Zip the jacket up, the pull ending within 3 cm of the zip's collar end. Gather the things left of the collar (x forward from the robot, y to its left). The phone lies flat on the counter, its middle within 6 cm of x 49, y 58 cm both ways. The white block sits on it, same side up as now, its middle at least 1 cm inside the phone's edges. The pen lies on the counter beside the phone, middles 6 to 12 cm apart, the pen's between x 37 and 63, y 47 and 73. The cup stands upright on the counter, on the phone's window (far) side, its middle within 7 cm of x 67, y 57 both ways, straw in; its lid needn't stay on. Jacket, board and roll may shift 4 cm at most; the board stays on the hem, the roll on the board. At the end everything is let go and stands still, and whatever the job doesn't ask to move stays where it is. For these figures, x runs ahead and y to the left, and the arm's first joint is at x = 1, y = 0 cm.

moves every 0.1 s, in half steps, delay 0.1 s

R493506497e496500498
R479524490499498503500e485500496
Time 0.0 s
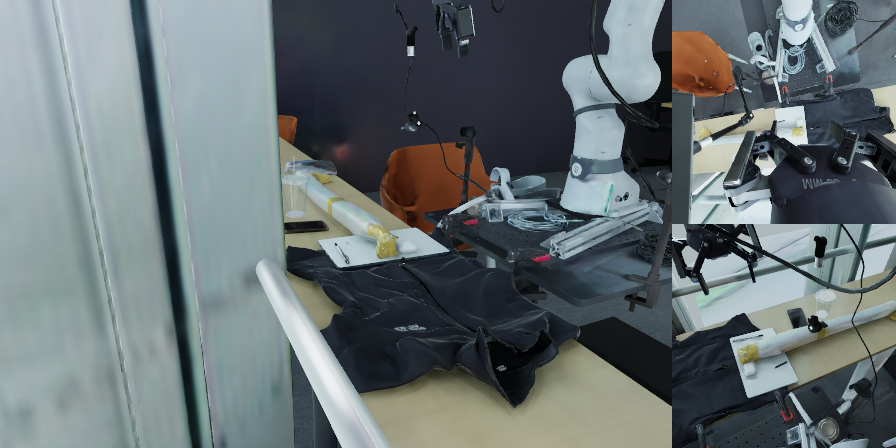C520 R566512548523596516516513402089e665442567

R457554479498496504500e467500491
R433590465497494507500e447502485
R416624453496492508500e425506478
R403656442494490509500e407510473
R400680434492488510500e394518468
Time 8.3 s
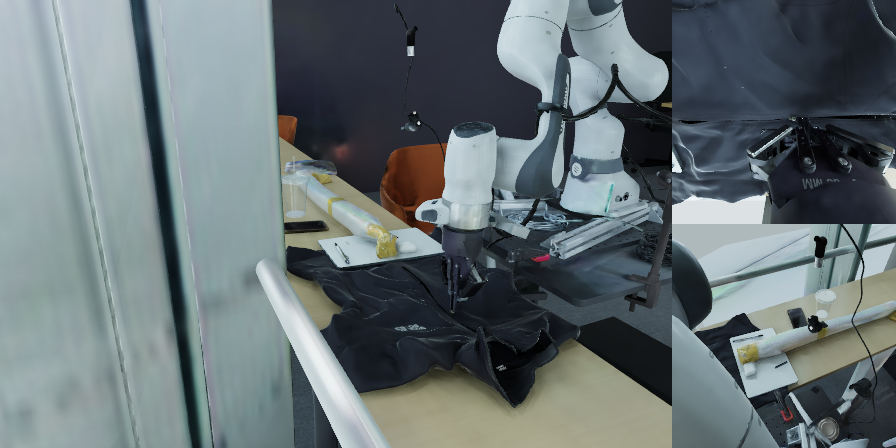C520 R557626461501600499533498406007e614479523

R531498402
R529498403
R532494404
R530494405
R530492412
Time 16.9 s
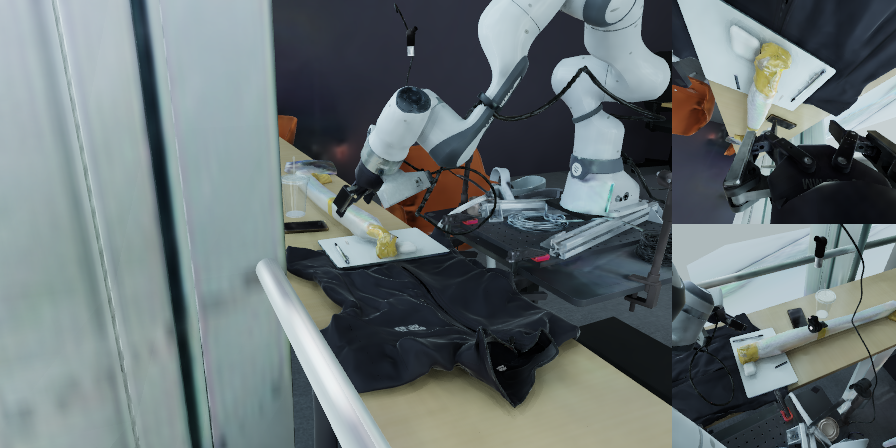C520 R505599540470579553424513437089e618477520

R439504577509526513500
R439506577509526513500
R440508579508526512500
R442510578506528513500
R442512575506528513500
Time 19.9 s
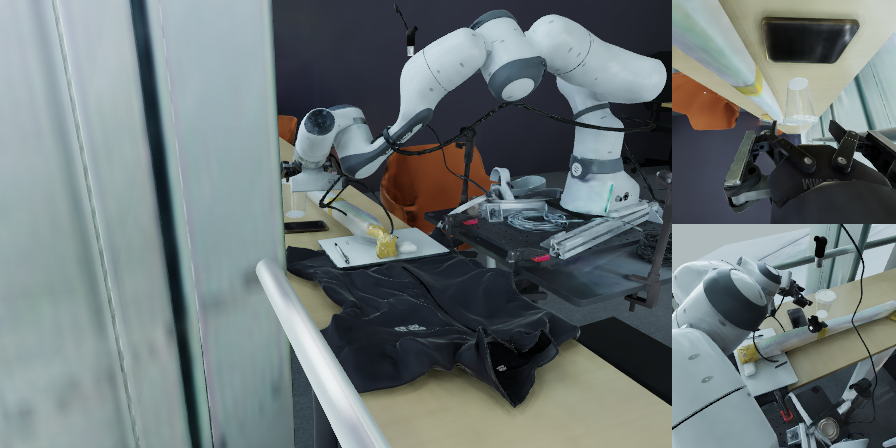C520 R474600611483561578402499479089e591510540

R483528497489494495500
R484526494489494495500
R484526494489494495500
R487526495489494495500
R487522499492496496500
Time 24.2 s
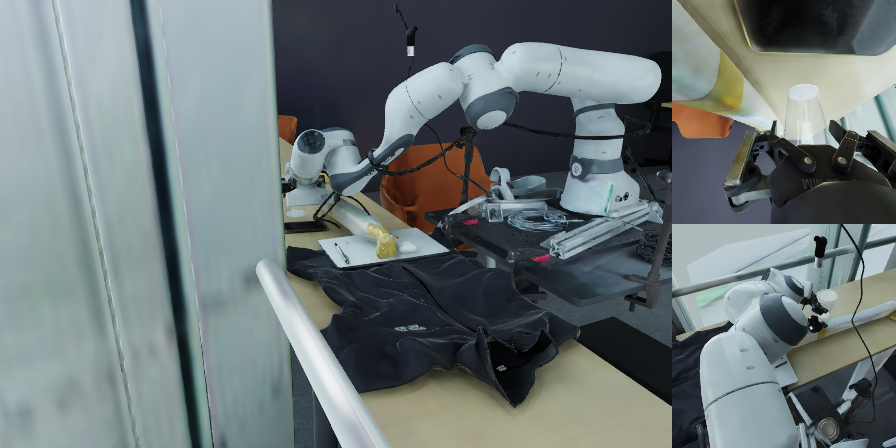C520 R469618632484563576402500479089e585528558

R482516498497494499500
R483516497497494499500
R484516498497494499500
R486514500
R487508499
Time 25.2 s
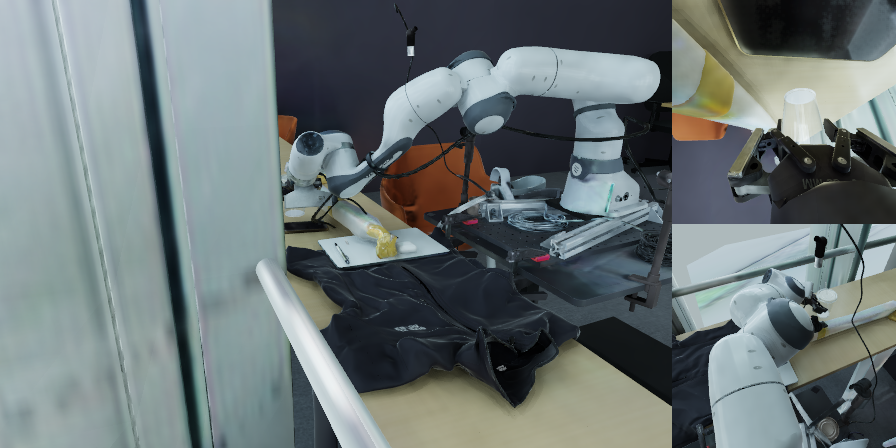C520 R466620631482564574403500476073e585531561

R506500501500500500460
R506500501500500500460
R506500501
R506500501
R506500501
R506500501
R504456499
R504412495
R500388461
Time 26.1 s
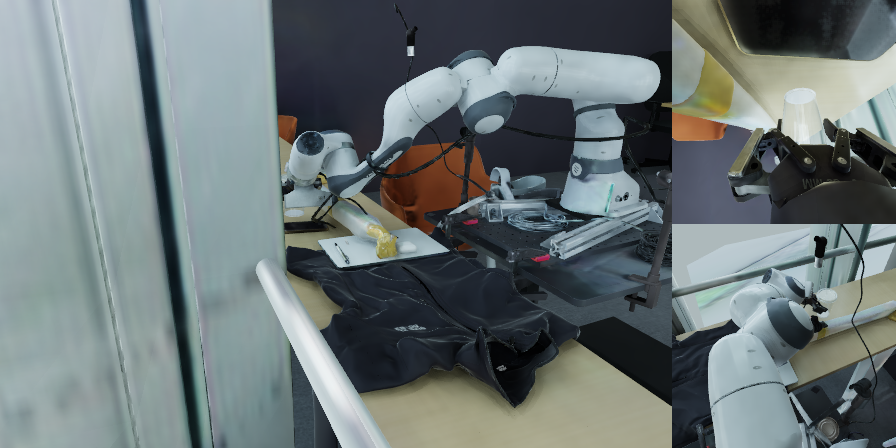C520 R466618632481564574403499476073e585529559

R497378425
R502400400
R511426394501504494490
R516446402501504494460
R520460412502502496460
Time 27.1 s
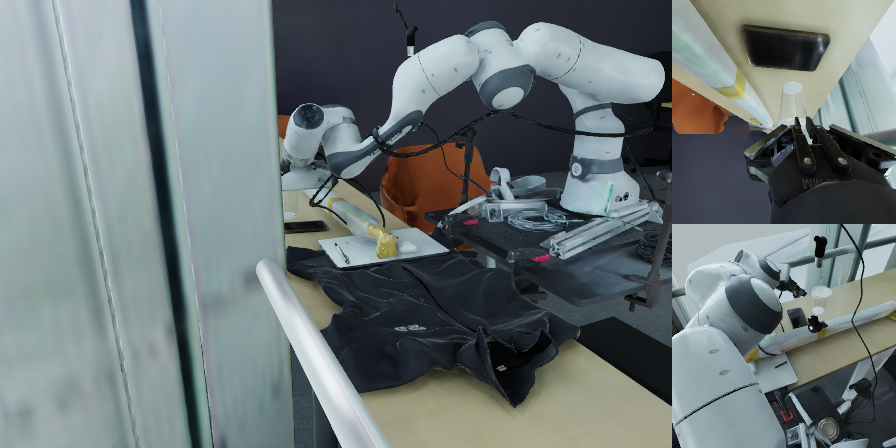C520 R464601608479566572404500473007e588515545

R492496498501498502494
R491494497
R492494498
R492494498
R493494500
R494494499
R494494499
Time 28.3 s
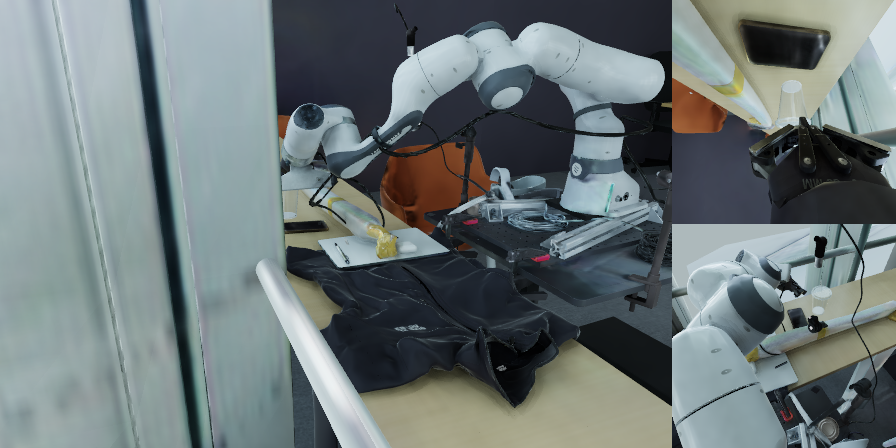C520 R463600608478565573404500471000e588515546

hold
hold
hold
hold
R500500500500502500540
R500498500500502500540
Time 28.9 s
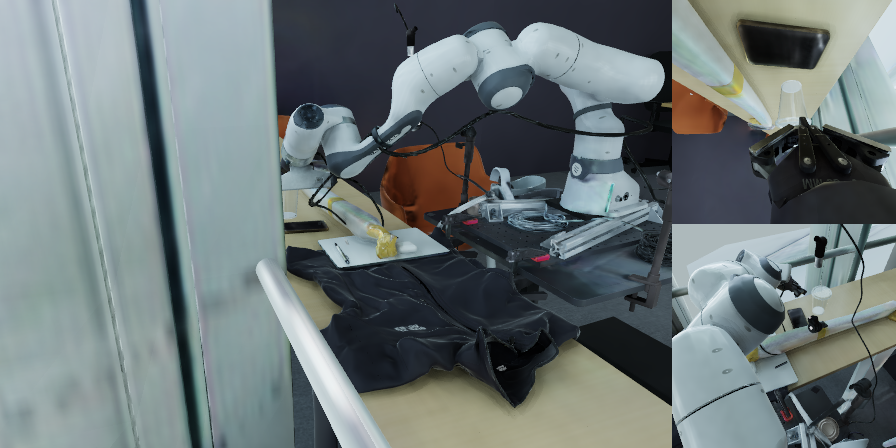C520 R463600608478565573404499472003e588515546

R500498500500502500540
R503500501499502498540
R503500501499502498540
R503502501501500497540
R503500501500500500540
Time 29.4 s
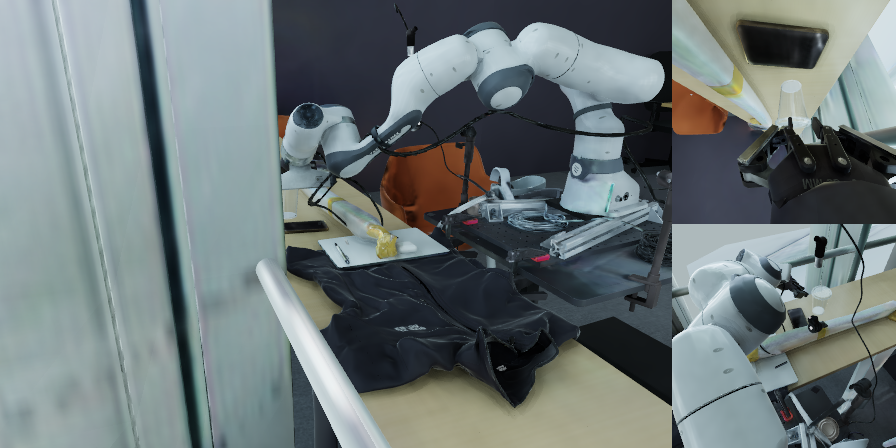C520 R463600608478565572404499472049e588515547

R502500499500500500540
R502500499500500500531
R502500499500500500522
R502500499500500500513
hold
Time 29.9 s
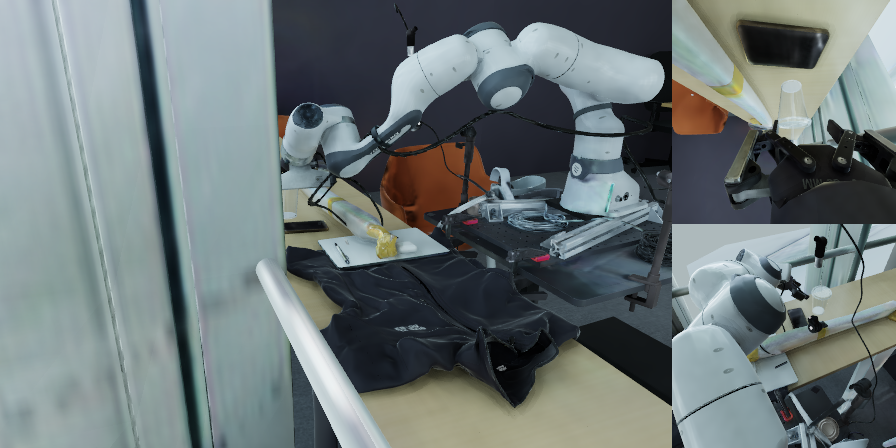C520 R463600608478565572404499472089e588515547

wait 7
R500522522502498499500
R496544541503496501500
R493562558504494499500
R482572570504494502500
R472572569504494502500
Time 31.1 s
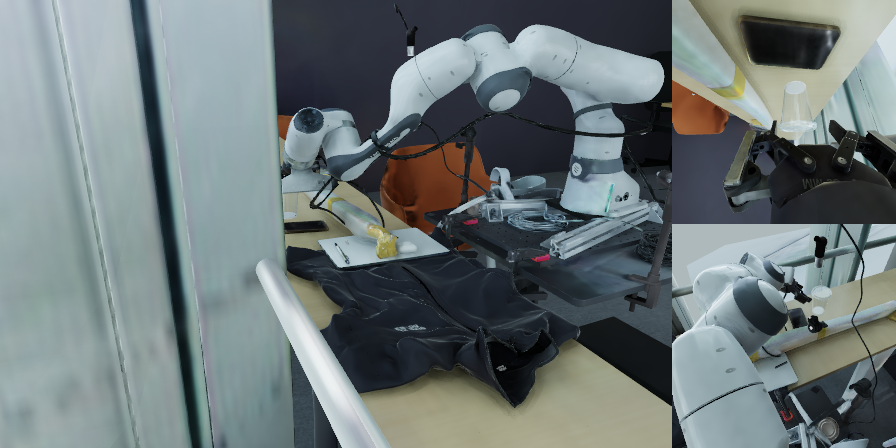C520 R465606614480565573404501473089e587518549

R464562561502492503500
R461546538501492504500
R463540527501492504500
R465534519499492503500
R468534517499492503500
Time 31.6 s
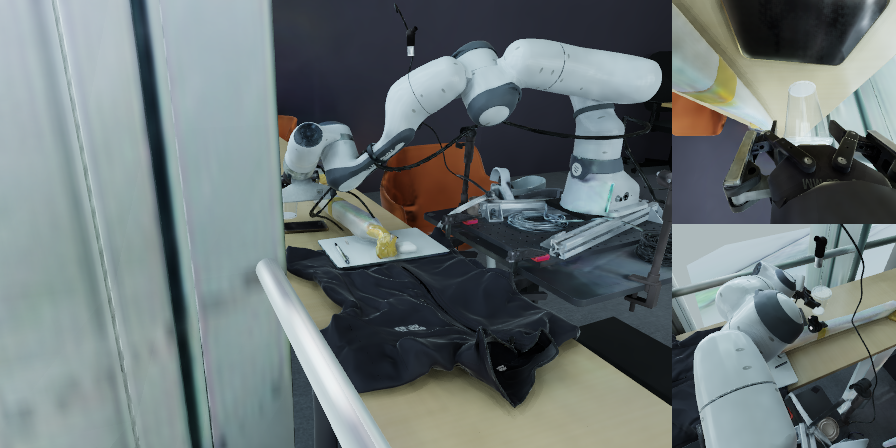C520 R463613623479564574404500473089e585527556

R473530513498494501500
R477528513
R479526512
R481526511
R484526508
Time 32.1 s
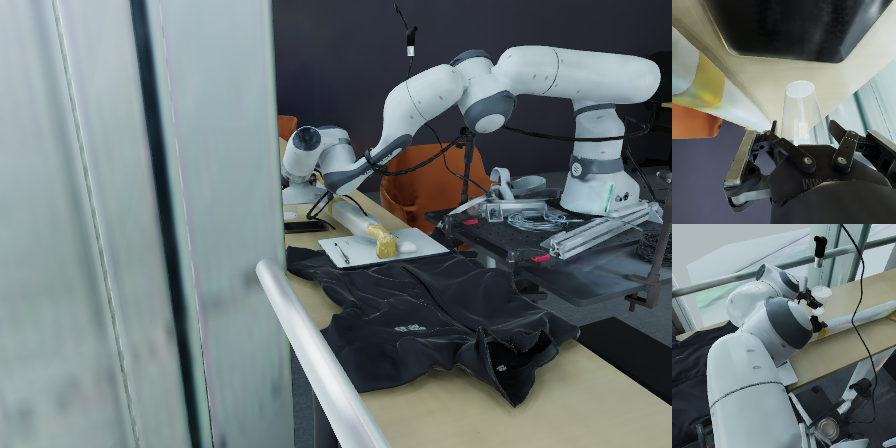C520 R461616626478564574404499472089e585532561

R484528508
R487528509
R487526506
R489522502
R491520497
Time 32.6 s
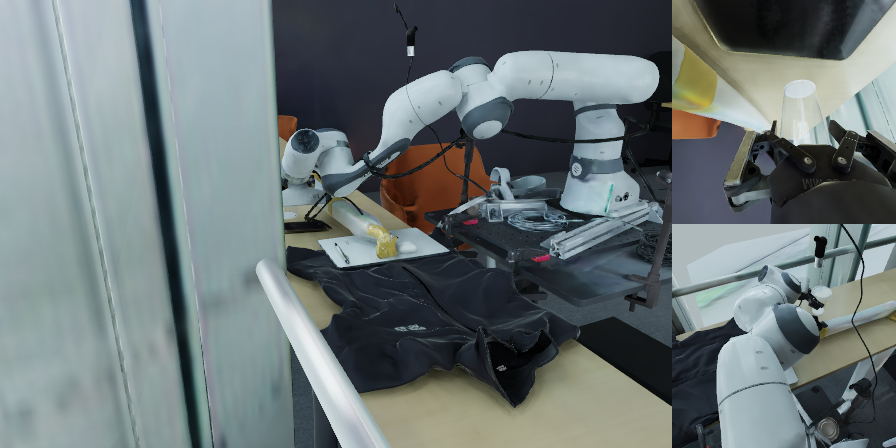C520 R460617628478563574404499472089e585535565

R492518496
R494518494
R494518494
R492514496
R491508494
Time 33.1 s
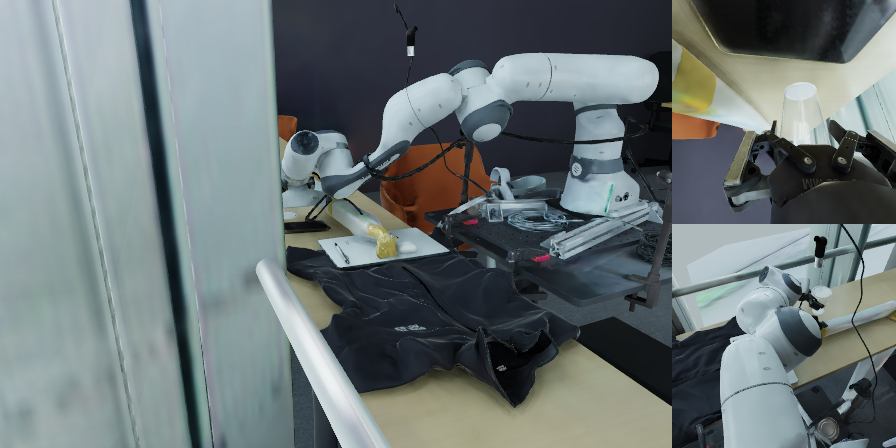C520 R460619628478564573404500471089e586537566

R491500494500496500460
R494496494501498502460
R498494497501500502460
R500496500501500502460
R501498502500500500460
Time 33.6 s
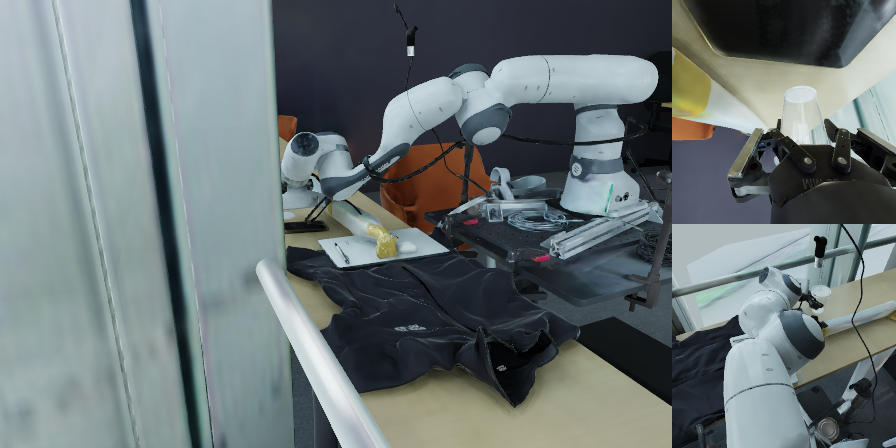C520 R459620627477564573405500470074e586539567

R501498502500500500460
R501498502500500500460
hold
hold
hold
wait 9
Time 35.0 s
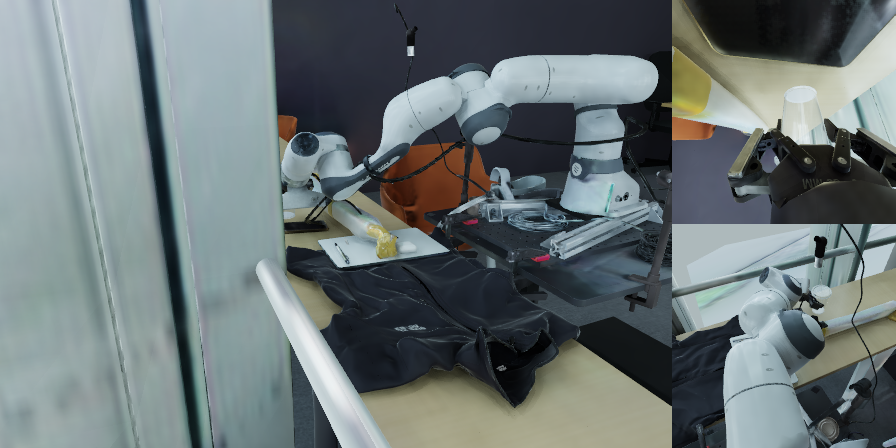C520 R459620628477564573405500470074e586539567

hold
hold
hold
hold
R501480497
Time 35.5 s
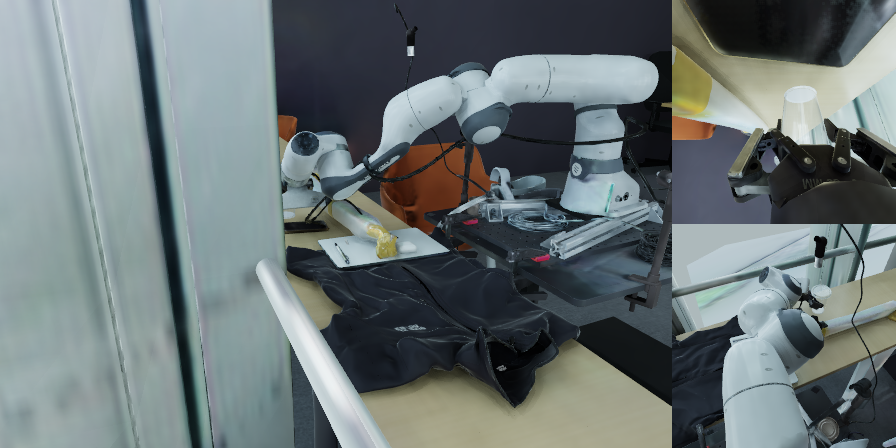C520 R459619627477564573405500470074e586537566

R499460496
R502442492
R505434489
R511434481
R515438473
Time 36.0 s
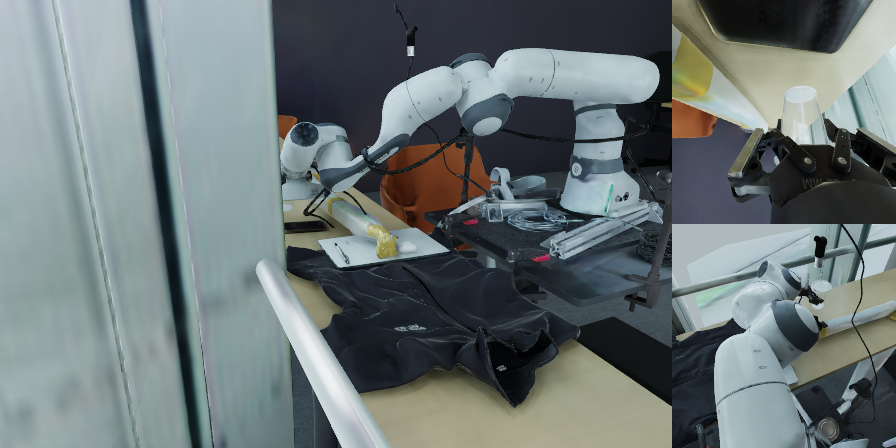C520 R458610626476564573405498469074e585530562

R525446452
R531452436
R531464438
R535468433
R535468431
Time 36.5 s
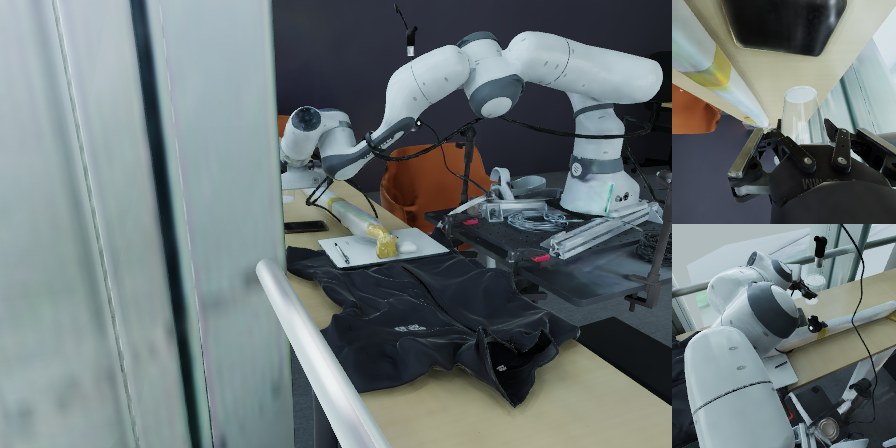C520 R461602615476565572405500469074e587519551

R531472443
R532472437
R532472433504500502490
R530476441
R530478434504492502490
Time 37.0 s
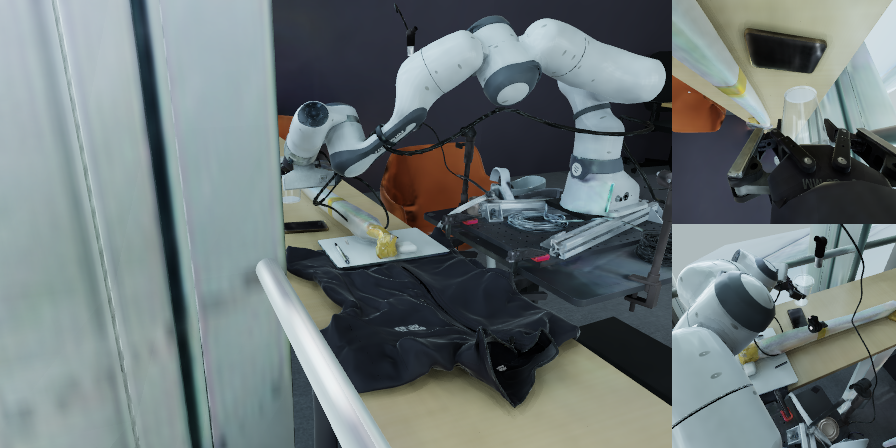C520 R466598601476566572405501468074e591511540

R531480428503486505490
R532480426503480505490
R536482421502478503490
R538484417501478502490
R538486417501478502490
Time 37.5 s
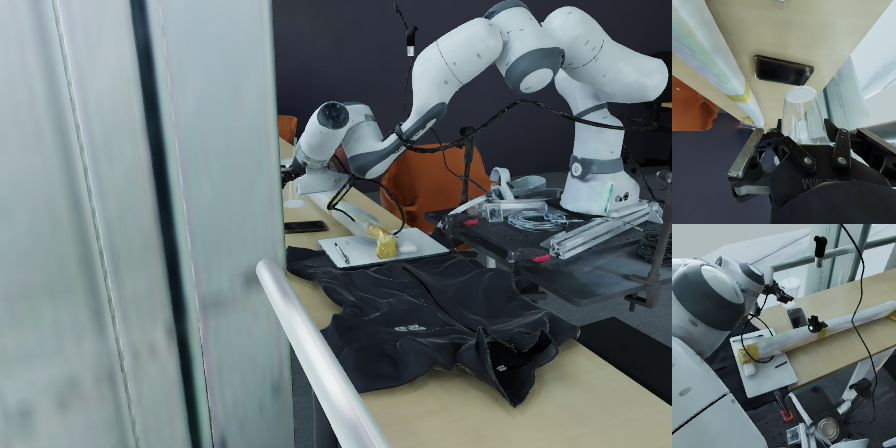C520 R470597585467565568410500456074e597503529

R537486415501478502490
R534486414502476503490
R532486416502476503490
R532488416502476503490
R532488416501478502490
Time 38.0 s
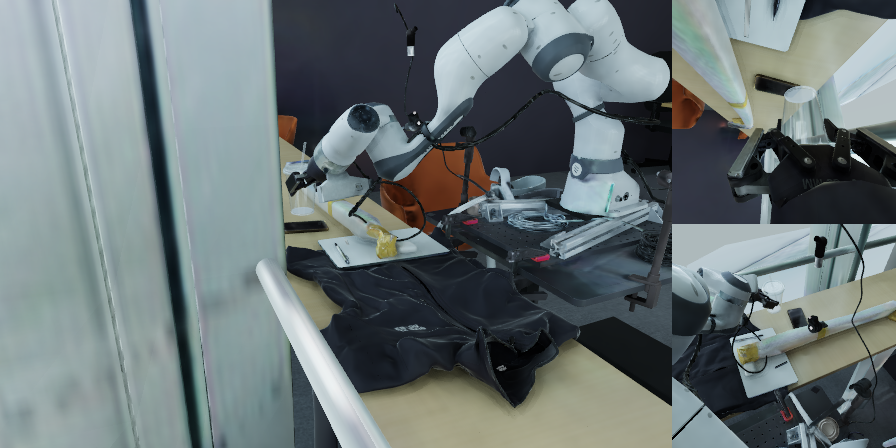C520 R477597567456565563418500443074e605497520

R528486416501478502490
R527484414499476503490
R524484414501476504490
R525484416501476504490
R526486413501476504490
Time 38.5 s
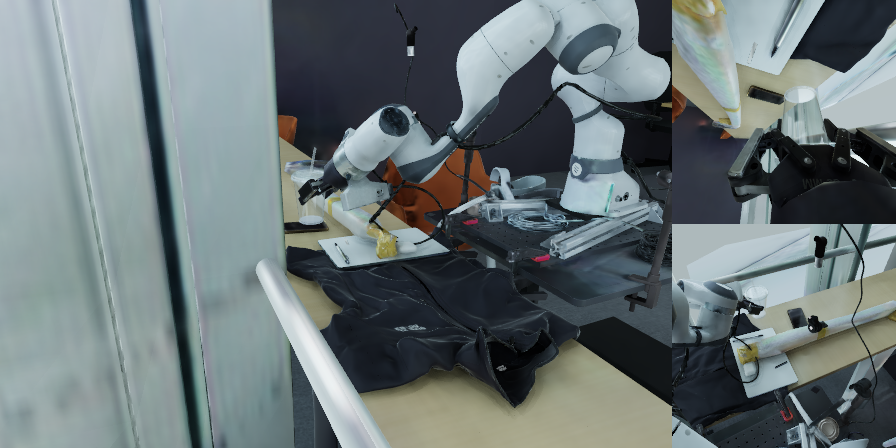C520 R483597550447565555428500431073e614493513

R525486411499476503490
R523486412501476502490e537478483
R523486412501476502490
R520484412499476503490
R520484412499476503490
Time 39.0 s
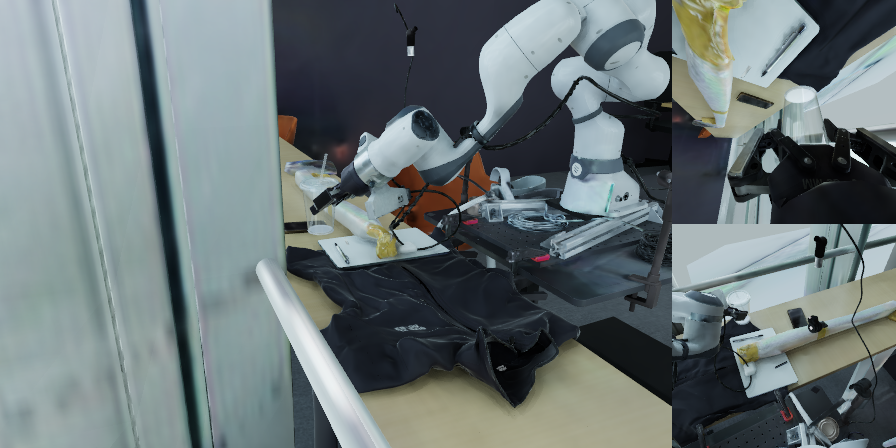C520 R490597533439565546440500420073e622492507

R520484412499476503490
R521484409499476503490
R521484409499476503490
R520484407499474503490
R520486407501474504490
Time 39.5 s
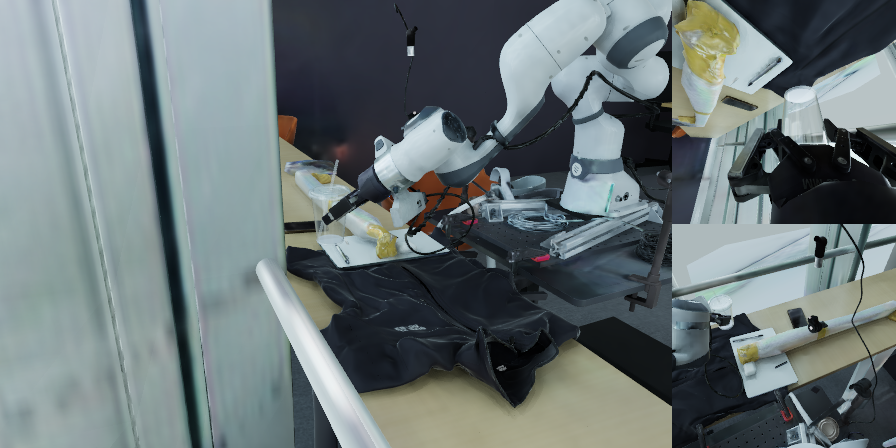C520 R496597516433565535453500412073e629490503

R519486410501476504490
R518488408501476504490
R517488407502476503490
R514490409502474503490
R512490407502474503490
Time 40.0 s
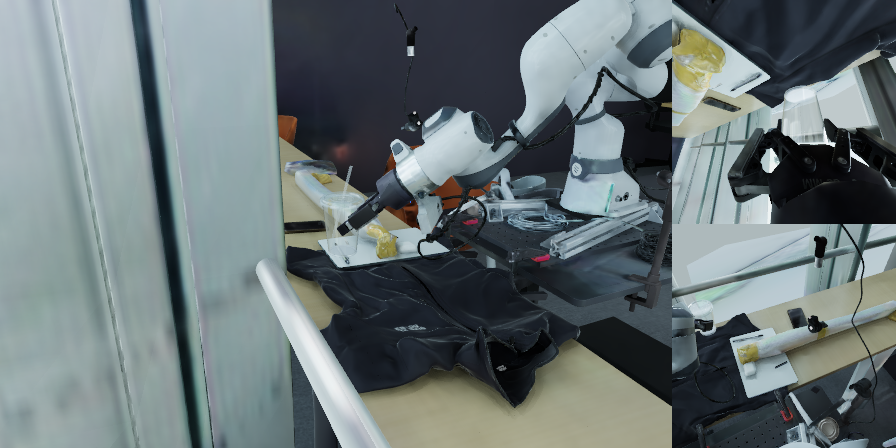C520 R502596498428566524468499405073e636490499

R512490407501474504490
R512492407501474504490
R511492406503474505490
R511494406503472505490
R510494404503472505490
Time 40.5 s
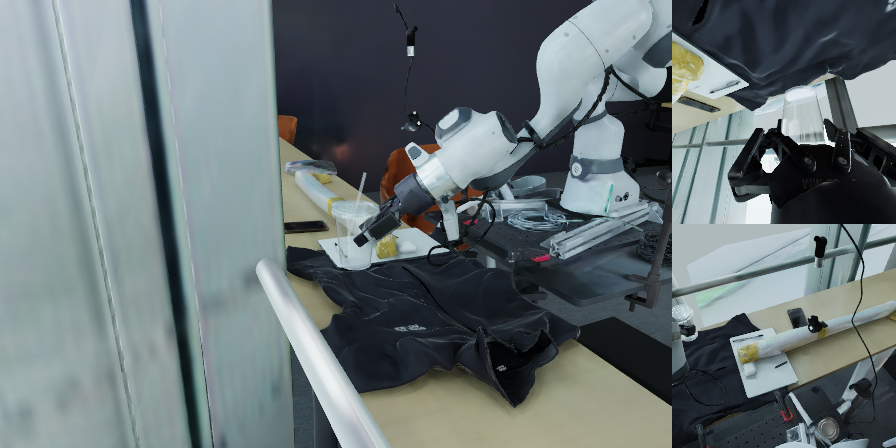C520 R509596481426566512482498402073e642490497

R508494401504472507490
R506494397504472507490
R503494397504470507490
R503494394506470506490
R503494394506470506490
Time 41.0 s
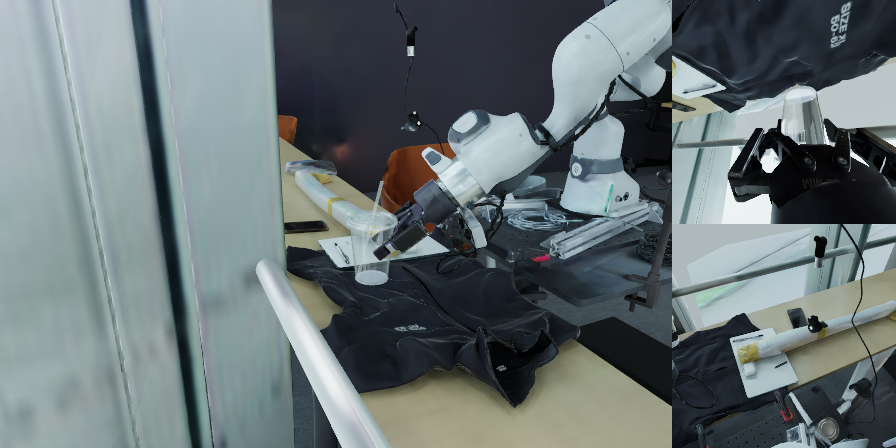C520 R515596465425566500497497400073e646491495

R505496393506470506490e503530486
R507498389506468506490e501532487
R509502388504470507490
R510506390503470505490
R509506388503472505490
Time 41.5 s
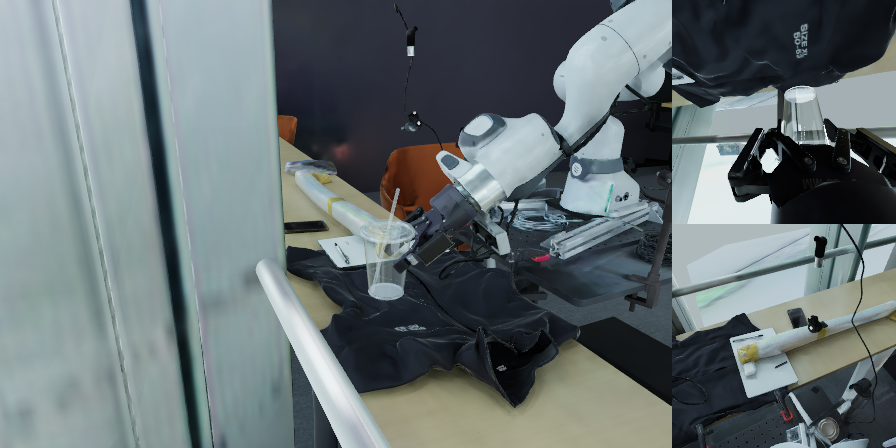C520 R520595448425565488514498401073e648493494

R508504386502472503490
R508504386502472503490
R508504386501470504490
R508504386501470504490
R507506389502470503490
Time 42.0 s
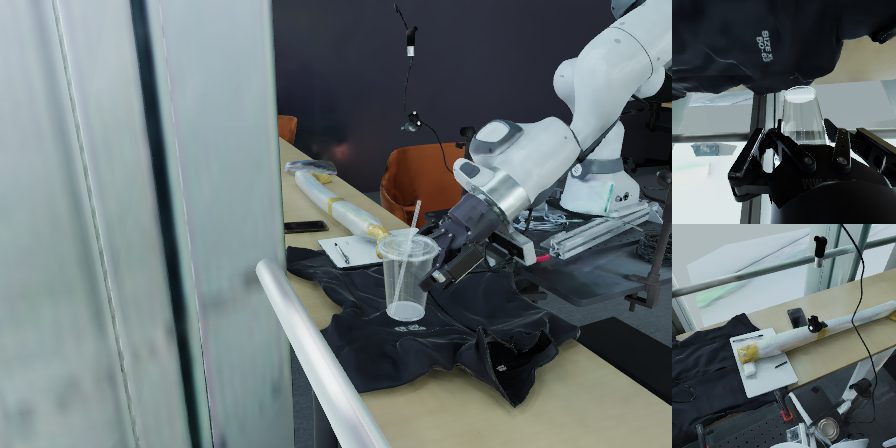C520 R526594430428565476529498404073e648495493

R509508388502470503490
R508506386503468505490
R506504387503468505490
R509508388503468505490
R512510388501468504490
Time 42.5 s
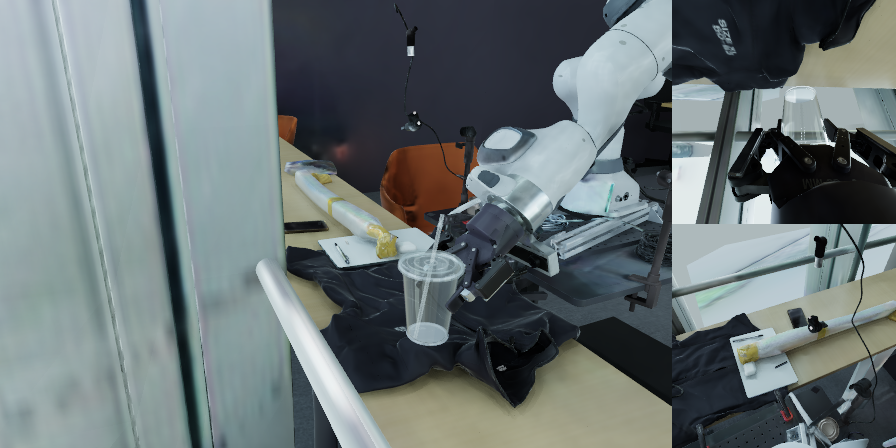C520 R532595413433565465544498410073e645497493

R513512390501468504490
R516518391501472504490
R518522391502474506490
R518524394502478506490
R520532400503486508490
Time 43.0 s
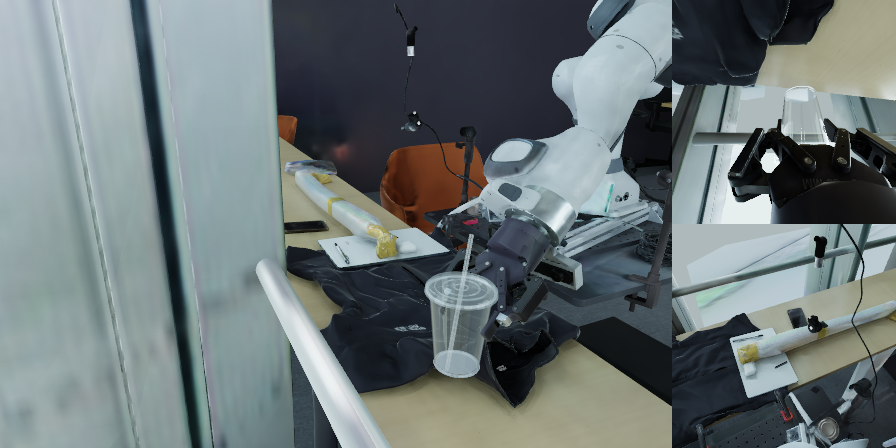C520 R540596396440565454558497418073e641501493

R522538403503492508490
R524542407503496508490
R527550412502496506490
R525554416502498506490
R521556423
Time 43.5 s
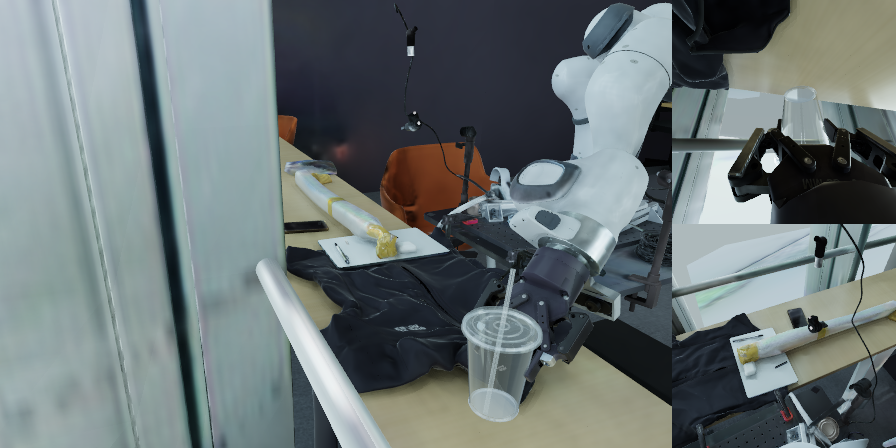C520 R549603381441566453561498421073e640509492

R504542442
R496544455
R489544466
R487542473
R485544478
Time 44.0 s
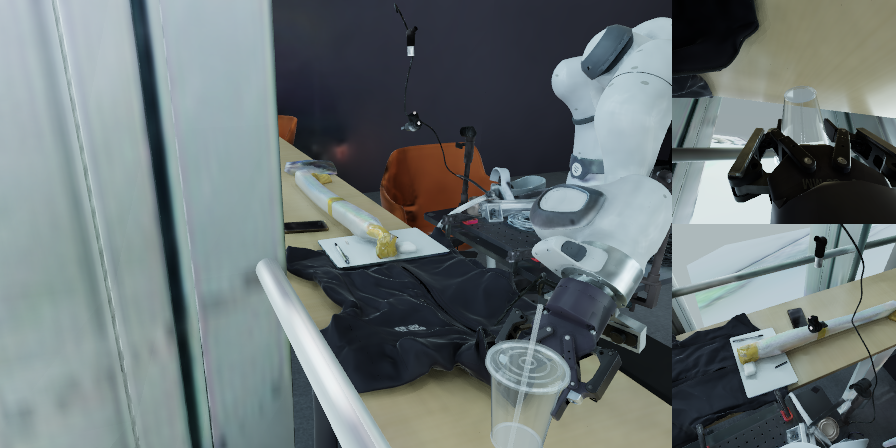C520 R553610375441566453561499421073e640517490

R487540480
R486536483
R484530484
R486528486
R486526486
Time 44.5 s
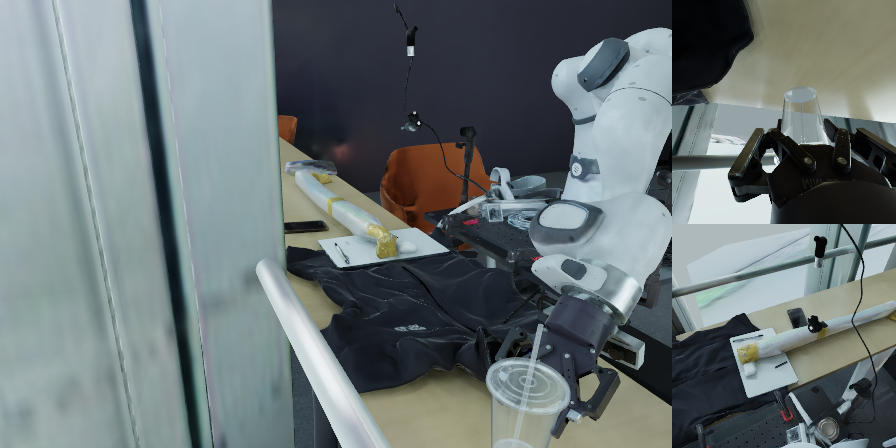C520 R554616375441566453562500421073e639522490

R487526487
R485524488
R485520488
R485514488
R485510488
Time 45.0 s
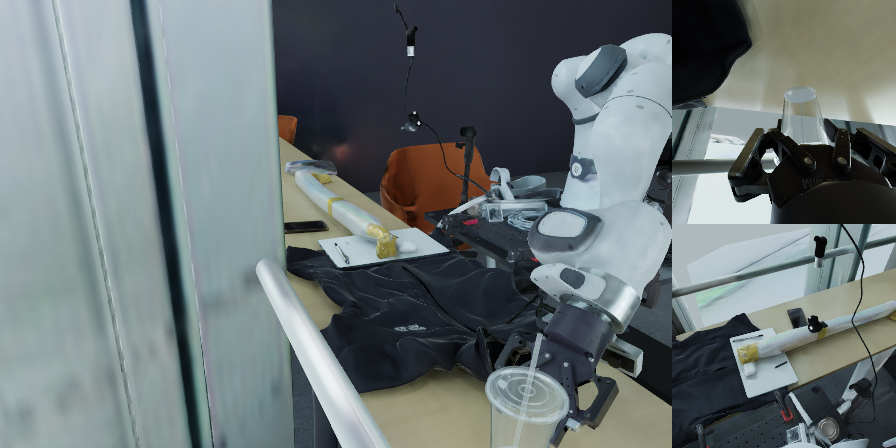C520 R554618374441566453562500422073e638525491

R485508488
R486508490
R486510490
R491506487
R497496481
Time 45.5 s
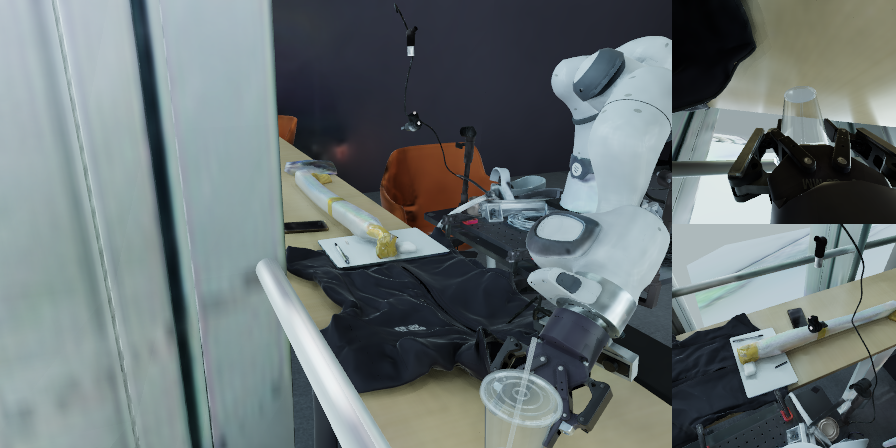C520 R552620375440565454561501420073e637527491

R500494483
R504494485
R505494487
R506494491
R506494494
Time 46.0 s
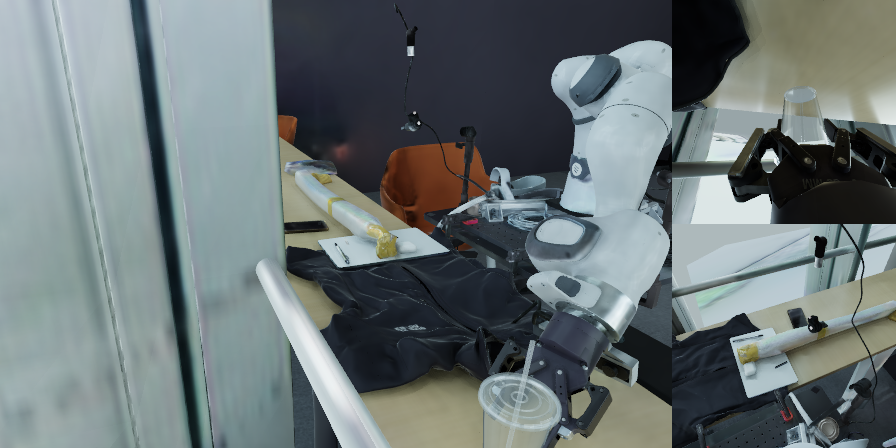C520 R552620373439564454560500420073e636529492

R501494497
R500494500
R498494501
R498494501
R498494501
R498496501
R498496501
R498496501
R500496500
R500496500
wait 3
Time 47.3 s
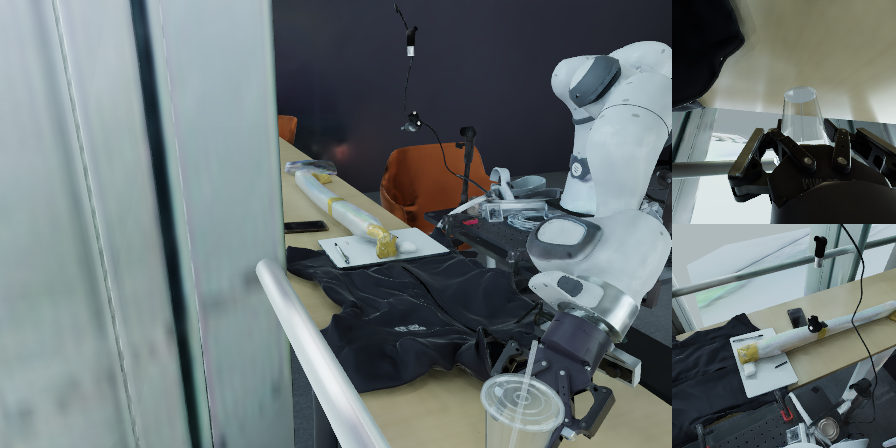C520 R552620373439564453561499420073e636529492

hold
hold
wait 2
R501500502500500500516
R501500502500500500516
R501500502500500500516
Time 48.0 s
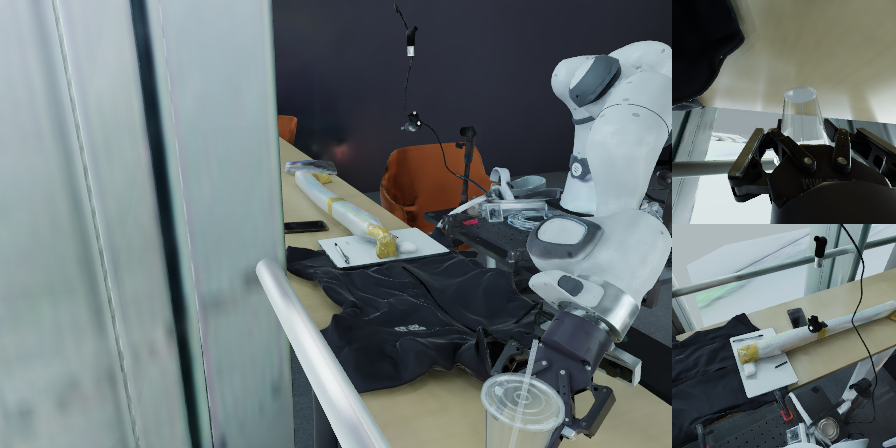C520 R552619373439564453561500421079e636529492

R501500502500500500510
hold
hold
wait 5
R524488518
R546474532
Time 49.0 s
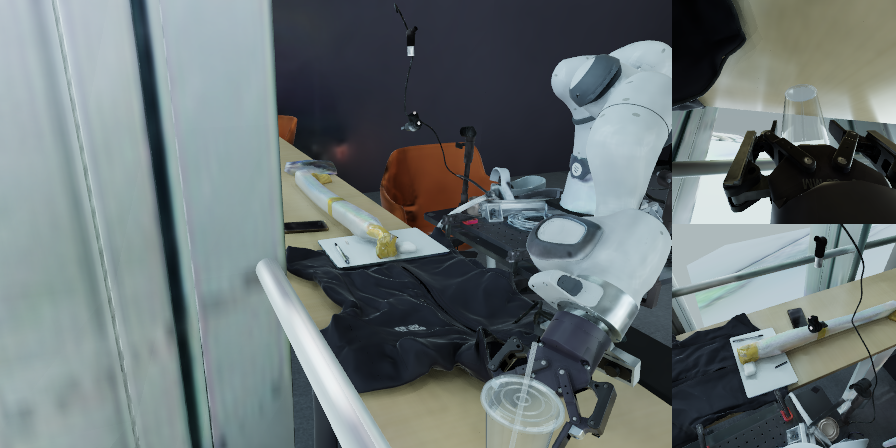C520 R552619373439564453561500421089e639527491

R560466546
R566458559
R570454569
R566458574
R542460585507510488500
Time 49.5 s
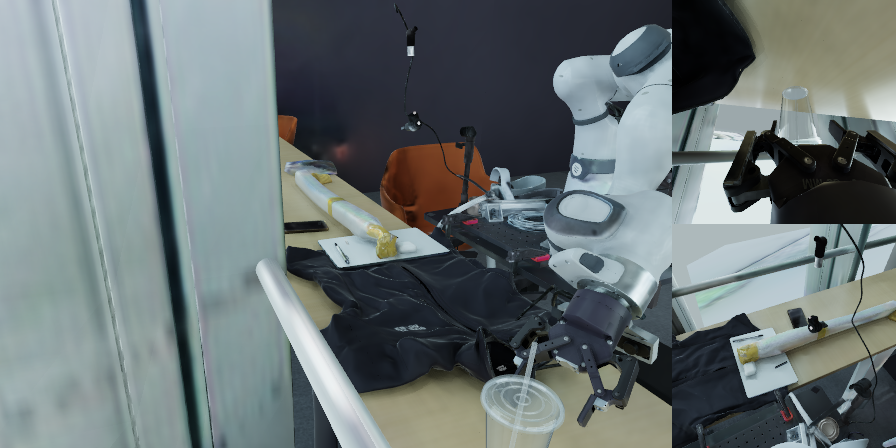C520 R563612380439563452562499421089e651515488

R518462594511518481500
R502462593513520477500
R488456590514522474500
R483452586515520473500
R484452576515518476500
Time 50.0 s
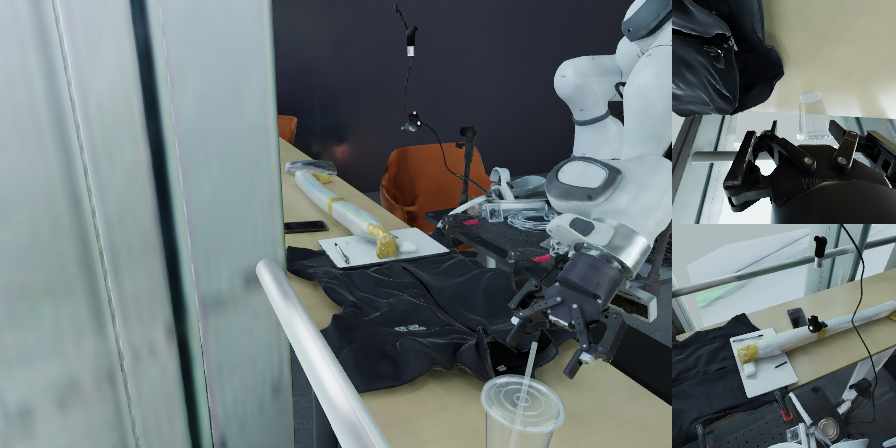C520 R562607397441572464549497413089e653498492

R485454571516514477500
R485458563514514478500
R491470544512510485500
R491476540510508486500
R490482536510508486500
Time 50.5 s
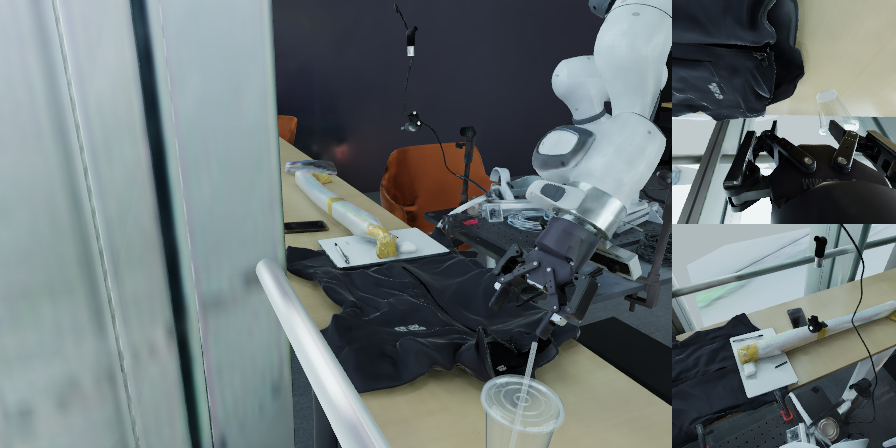C520 R559600408446580473541497409089e643483500

R490486531509508489500
R486484529508508490500
R485484524508508490500
R487486523508506490500
R488486518506506491500
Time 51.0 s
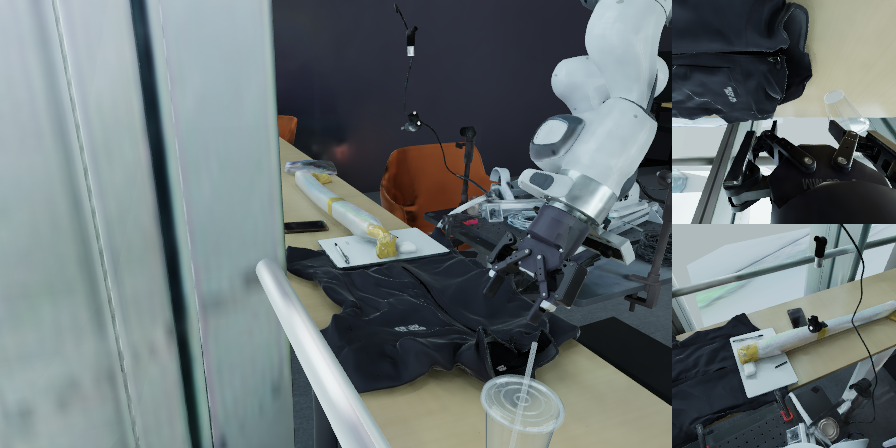C520 R558598413449584478536498407089e640479504

R487488516506504491500
R487488516506504491500
R487488516506504494500
R487490513506504494500
R489490509506504494500
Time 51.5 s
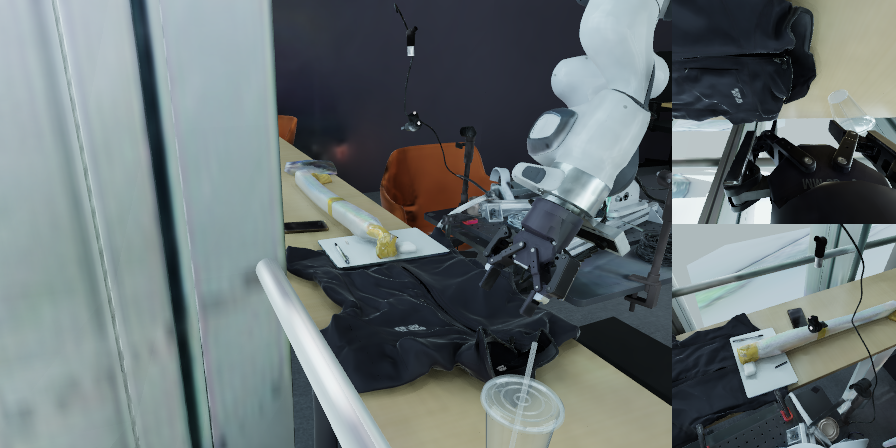C520 R557597416451585481534498406089e639477506

R492492506504502495500
R491494504
R489496502
R489496502
R490494499
